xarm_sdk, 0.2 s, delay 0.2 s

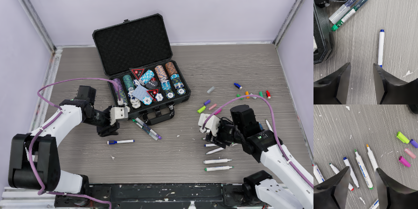R 206 -175 104, 43 59 -69, 90 -31 30, 41. L 250 191 69, 10 -66 -74, -99 -11 -4, 34. Camera -159 8 951, 50 2 -86, -1 -100 -3
right.set_servo_cartesian([205.9, -175.2, 104.0, 156.7, -41.5, 87.0])
right.set_gripper_position(406)
left.set_servo_cartesian([250.1, 191.5, 69.0, -177.2, -42.1, -85.4])
left.set_gripper_position(336)

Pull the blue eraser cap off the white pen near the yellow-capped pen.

right.set_servo_cartesian([224.9, -158.6, 122.2, 149.6, -41.1, 93.4])
right.set_gripper_position(414)
left.set_servo_cartesian([225.8, 211.6, 68.4, -179.5, -44.4, -88.7])
left.set_gripper_position(341)
